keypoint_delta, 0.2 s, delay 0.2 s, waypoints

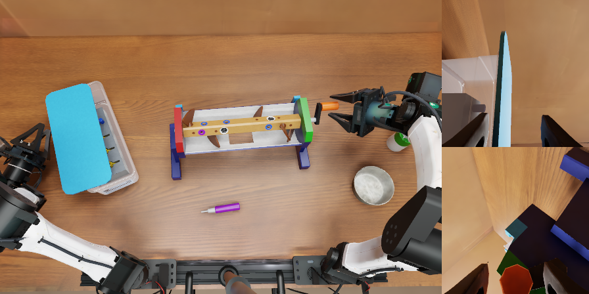R 288 712 362, -68 55 49, 6 70 -71, 45. L -475 799 326, 33 1 94, 5 -100 0, 39. Camera 917, 1 94 33, 100 -1 0

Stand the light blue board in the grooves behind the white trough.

R500500499500497505500503499 L519512502497507502503497499
